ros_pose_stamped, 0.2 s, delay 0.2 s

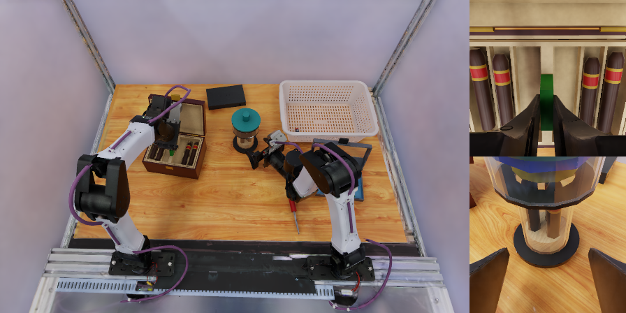R 417 -53 57, 77 64 -2, 64 -77 0, 84. L 390 246 92, 47 -8 -88, -16 -99 1, 12. Camera -167 0 976, 50 3 -86, 2 -100 -2
right_pose: {position: {x: 0.4166, y: -0.0535, z: 0.0573}, orientation: {x: -0.674, y: -0.243, z: -0.656, w: 0.239}}
right_gripper: {position: 0.0843}
left_pose: {position: {x: 0.3902, y: 0.2457, z: 0.0920}, orientation: {x: 0.966, y: -0.075, z: 0.245, w: 0.022}}
left_gripper: {position: 0.0120}

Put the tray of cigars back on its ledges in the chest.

right_pose: {position: {x: 0.4166, y: -0.0535, z: 0.0571}, orientation: {x: -0.674, y: -0.243, z: -0.656, w: 0.239}}
right_gripper: {position: 0.0848}
left_pose: {position: {x: 0.3876, y: 0.2465, z: 0.0804}, orientation: {x: 0.970, y: -0.076, z: 0.232, w: 0.019}}
left_gripper: {position: 0.0000}
